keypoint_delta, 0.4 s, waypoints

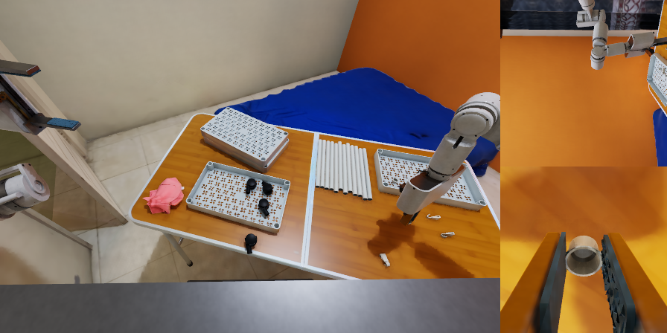R 457 585 282, 8 98 -16, 88 0 47, 17. L -330 206 312, 98 1 -20, -1 100 0, 94. Base. Camera 668, 0 77 64, 100 0 0

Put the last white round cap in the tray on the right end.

R511504553503504533478502506 L500500500500505500500496500 B500500499
